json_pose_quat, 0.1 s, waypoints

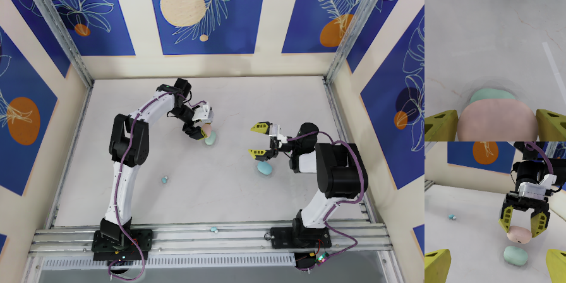R 302 -149 166, 17 99 0, 97 -17 20, 76. L 407 14 81, -15 -68 -72, -98 21 1, 60. Camera -179 -9 961, 52 0 -86, -2 -100 -1
{"right": {"position": [0.302, -0.149, 0.166], "rotation": [0.398, -0.493, -0.509, -0.582], "gripper": 0.076}, "left": {"position": [0.407, 0.014, 0.081], "rotation": [0.295, 0.586, -0.718, 0.231], "gripper": 0.060}}

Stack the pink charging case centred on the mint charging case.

{"right": {"position": [0.302, -0.148, 0.166], "rotation": [0.395, -0.495, -0.508, -0.583], "gripper": 0.077}, "left": {"position": [0.410, 0.010, 0.073], "rotation": [0.286, 0.587, -0.719, 0.238], "gripper": 0.054}}
